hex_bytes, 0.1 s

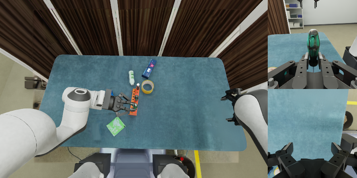R 420 549 102, 0 100 0, 1 0 -100, 85. L -7 633 130, 95 30 -12, -13 0 -99, 20. Camera 848, 0 94 34, 100 0 0

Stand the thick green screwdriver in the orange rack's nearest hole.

8008008008008008000047D880280C800800800FEA
